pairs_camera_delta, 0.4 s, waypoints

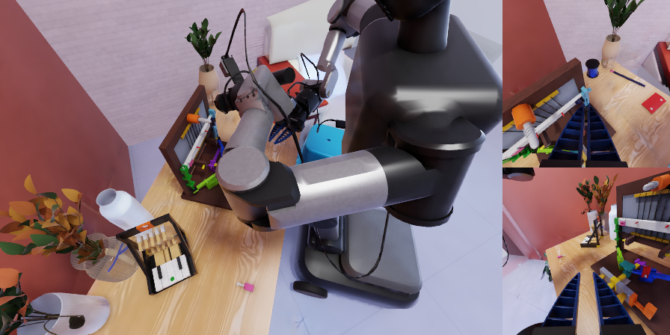R 84 -99 769, -63 74 -24, -71 -43 55, 21. L -95 -232 721, -49 -22 84, 82 -46 35, 5. Camera 796, -1 -56 -83

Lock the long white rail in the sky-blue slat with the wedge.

R: position x=+0 y=+0 z=+0 grip=+1 | L: position x=-3 y=+33 z=+10 rotation rx=-0.9 ry=+6.2 rz=-23.5 grip=-5
